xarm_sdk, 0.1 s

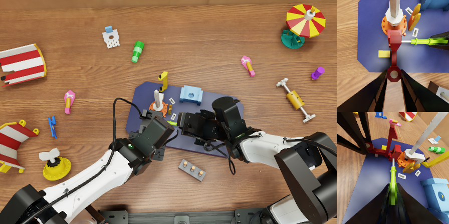R 282 -13 41, 31 72 -61, 95 -20 25, 14. L 233 86 52, 42 -8 -90, -20 -98 0, 27. Camera 30 36 886, 33 -1 -94, -2 -100 0
right.set_servo_cartesian([281.8, -13.1, 41.1, 157.8, -48.4, 95.1])
right.set_gripper_position(126)
left.set_servo_cartesian([233.2, 85.9, 51.8, -179.7, -25.4, -11.8])
left.set_gripper_position(253)

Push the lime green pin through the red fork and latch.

right.set_servo_cartesian([281.7, -13.2, 41.0, 157.8, -48.4, 95.1])
right.set_gripper_position(89)
left.set_servo_cartesian([243.4, 83.3, 51.9, -180.0, -25.8, -11.6])
left.set_gripper_position(0)
